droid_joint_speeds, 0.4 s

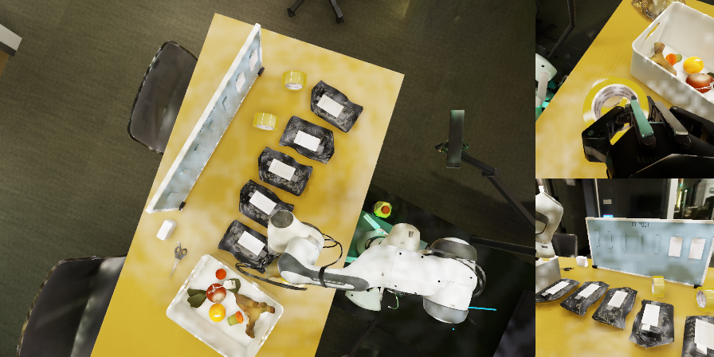R joints 12 -15 3 -135 38 107 57, 372 251 189, -27 54 -80, 86 51 6, 23. Camera 529 31 1432, 3 -6 -100, -89 -46 0

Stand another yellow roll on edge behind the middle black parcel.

[-0.06, 0.13, 0.02, 0.16, -0.33, 0.12, 0.00, 0.99]
